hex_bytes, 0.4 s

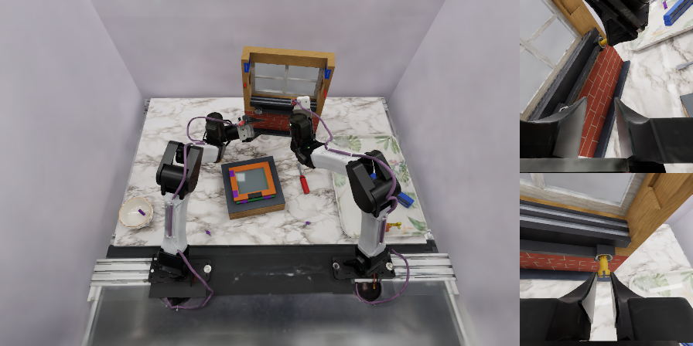R 178 804 685, 21 23 95, 95 -28 -14, 18. L 12 811 668, 97 -2 26, 23 56 -80, 40. Camera 949, 0 87 50, 100 0 0

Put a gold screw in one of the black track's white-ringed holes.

8017EB81B73581C4DAFFF80080080080080080084D
